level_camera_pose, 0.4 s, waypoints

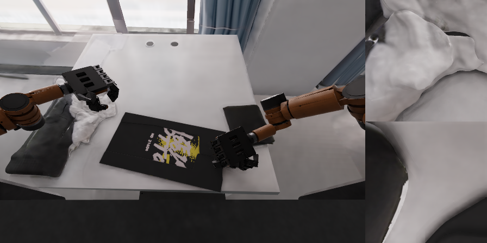R 178 736 232, -7 99 7, 98 8 -20, 1, tips -98 -83 139, -88 -98 131, -43 -82 116, -38 -90 41, -18 -109 35. L -358 597 484, -7 99 -8, 18 9 98, 46, tips -95 75 148, -99 121 153, -77 139 149, -37 91 42, -18 109 36. Base. Head 0 58. Camera 743, 0 85 53, 100 0 0
R544684308493599507598508480001t500500500i500500500m500500500r500500500l500500500 L410649371493599492518509598046t500500500i500500500m500500500r500500500l500500500 B500500500 E500500

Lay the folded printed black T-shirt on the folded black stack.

R544679308493600507598508480000r500500501 L410649371493599492518509598045
